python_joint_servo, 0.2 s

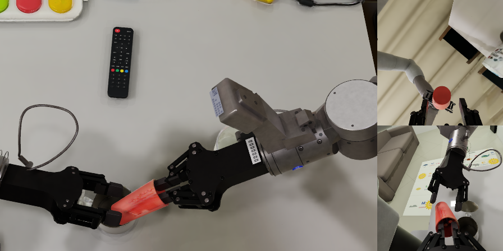R joints 87 66 -91 -112 74 25 55, 302 -42 242, -22 87 -45, 95 9 -29, 12. L joints -77 64 96 -108 84 -23 50, 292 25 223, -19 -97 -18, 75 -2 -66, 52. Camera 157 6 861, 35 -13 -93, -5 -99 12
right.servo_j([1.519, 1.146, -1.590, -1.959, 1.295, 0.439, 0.962])
right.gripper.move(0.012)
left.servo_j([-1.344, 1.118, 1.673, -1.894, 1.467, -0.410, 0.873])
left.gripper.move(0.052)

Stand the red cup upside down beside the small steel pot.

right.gripper.move(0.024)
left.servo_j([-1.333, 1.080, 1.680, -1.913, 1.450, -0.398, 0.823])
left.gripper.move(0.021)
